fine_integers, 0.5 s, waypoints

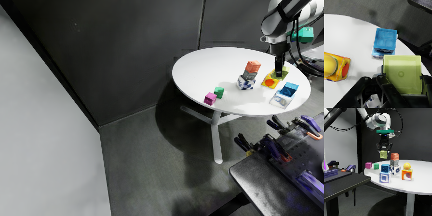R 424 -255 197, -37 -20 -91, -46 89 -1, 49. Camera 132 545 598, 65 -26 -71, -43 -90 -7
42365,-25526,19688,6357,-26418,1537,4938

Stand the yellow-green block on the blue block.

36150,-31013,17833,4585,-26770,1022,939
